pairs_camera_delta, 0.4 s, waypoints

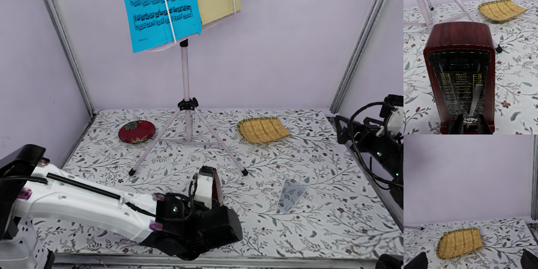R 407 -36 626, -16 -65 75, 97 4 24, 91. L 12 172 607, 21 -16 96, 97 14 -19, 15. Camera 653, -1 -76 -65

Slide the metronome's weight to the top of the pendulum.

R: position x=+0 y=+0 z=+0 rotation rx=+0.0 ry=+0.0 rz=+0.1 | L: position x=-2 y=-48 z=-22 rotation rx=-4.1 ry=-0.1 rz=-0.3 grip=-3
